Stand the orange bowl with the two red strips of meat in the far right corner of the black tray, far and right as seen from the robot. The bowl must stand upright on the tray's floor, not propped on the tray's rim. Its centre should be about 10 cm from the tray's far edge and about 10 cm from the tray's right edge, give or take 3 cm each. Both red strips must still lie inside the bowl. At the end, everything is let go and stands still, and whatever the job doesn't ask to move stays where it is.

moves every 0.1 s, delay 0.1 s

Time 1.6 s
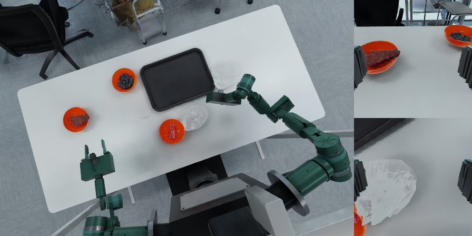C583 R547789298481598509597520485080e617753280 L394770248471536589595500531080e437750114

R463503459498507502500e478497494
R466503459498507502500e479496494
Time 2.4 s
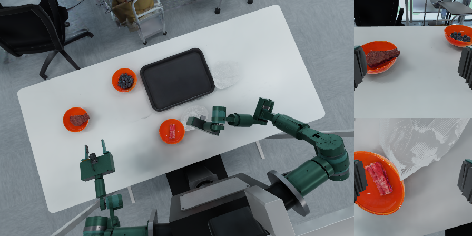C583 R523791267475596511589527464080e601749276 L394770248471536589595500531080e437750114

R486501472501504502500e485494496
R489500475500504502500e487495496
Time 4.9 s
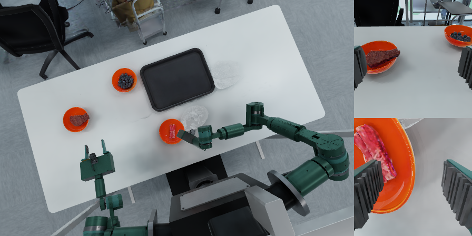C583 R510808256471594515584533457045e596749271 L394770248471536589595500531080e437750114

R496513501500500500482
R495513502500500500491e498498501
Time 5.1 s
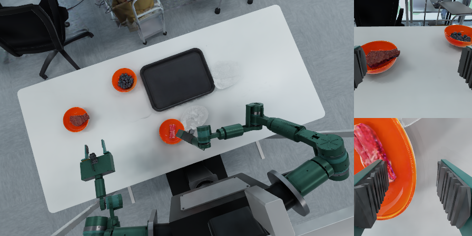C583 R510811257471594516584533457034e595749271 L394770248471536589595500531080e437750114

R495512502e498498501
R497509501500500500490
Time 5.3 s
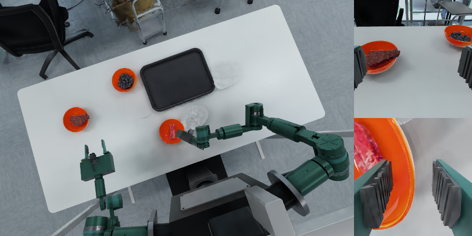C583 R509813257471594516584533457030e595749271 L394770248471536589595500531080e437750114

R498506500499500500491
R499502500500500500472
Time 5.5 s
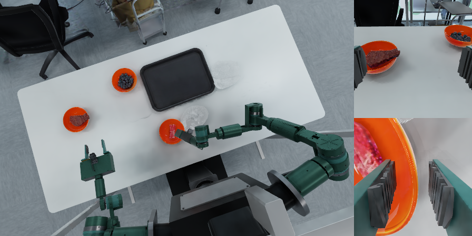C583 R508814258471594515584533457020e595749271 L394770248471536589595500531080e437750114

R500501500500500500475
R500500500500500500484
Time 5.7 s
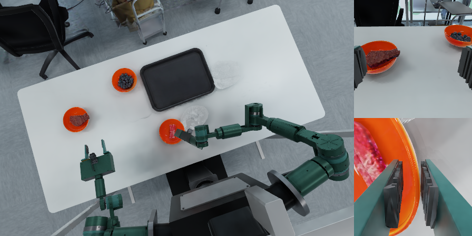C583 R508814257471594515584533457007e595749270 L394770248471536589595500531080e437750114

R500500500500500500494
R500500499500500500494
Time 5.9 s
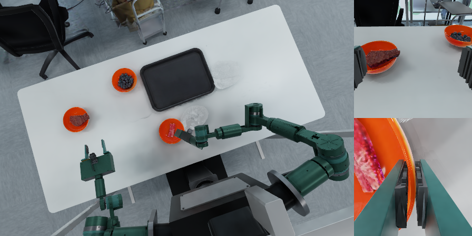C583 R508814257471594515584533457007e595749270 L394770248471536589595500531080e437750114

R501500499500500500494
R500494500
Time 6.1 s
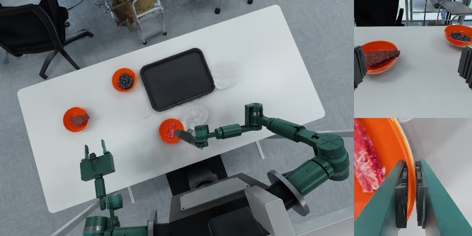C583 R508814257471594515584533457007e595749270 L394770248471536589595500531080e437750114

R500488500
R500476499
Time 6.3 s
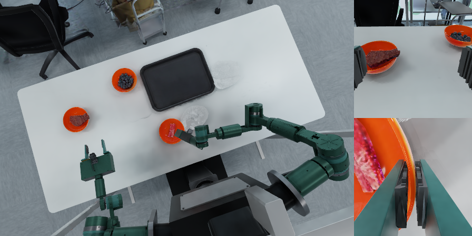C583 R509812257472595515584532457007e595748271 L394770248471536589595500531080e437750114

R500466500
R499463500
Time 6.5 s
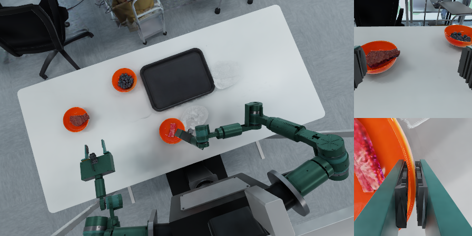C583 R509803257472595515584532457007e593746273 L394770248471536589595500531080e437750114

R499462500
R499462500
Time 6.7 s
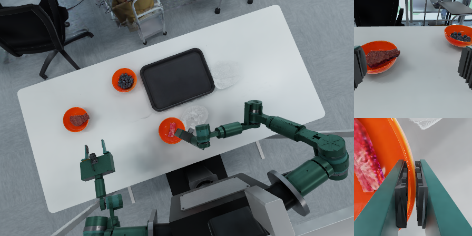C583 R509797257472595515584532457007e591744274 L394770248471536589595500531080e437750114

R499463500
R500479500
